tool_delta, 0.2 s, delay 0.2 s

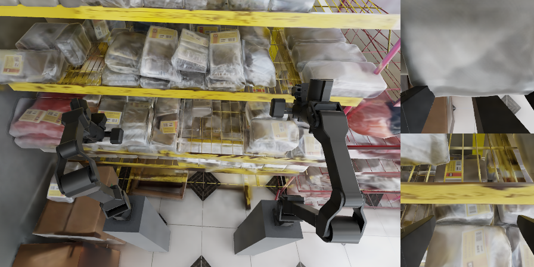R 329 573 506, 3 62 79, 100 1 -5, 86. L -403 765 474, 2 96 26, 100 -1 -4, 85. Camera 867, 0 83 56, 100 0 0

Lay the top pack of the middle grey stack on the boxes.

R500500500500500500500 L508499507500499500445
